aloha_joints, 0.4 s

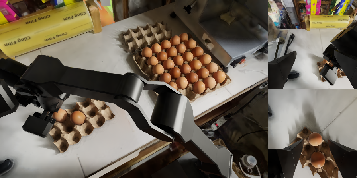R joints 43 129 115 -58 -1 -2, 373 123 93, 22 22 -95, 71 -71 0, 58. L joints -2 70 75 -45 0 -1, 351 219 290, 76 -3 -65, -3 -100 1, 86. Camera 70 5 611, 43 -23 -87, -47 -88 1
[-0.027, 1.225, 1.302, -0.784, 0.008, -0.010, 1.00, 0.755, 2.257, 2.010, -1.008, -0.016, -0.028, 0.67]

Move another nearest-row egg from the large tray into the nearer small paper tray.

[-0.027, 1.225, 1.302, -0.784, 0.008, -0.010, 1.00, 0.742, 2.246, 1.997, -1.006, -0.015, -0.023, 0.67]
